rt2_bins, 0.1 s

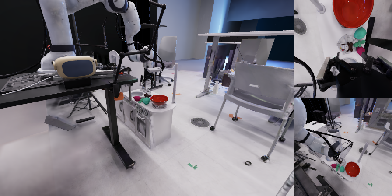R 607 19 138, -1 -1 -100, -100 -6 1, 87. Camera -37 -971 526, 49 77 -40, 84 -54 0

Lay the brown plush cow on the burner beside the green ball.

0 128 128 128 128 128 128 0
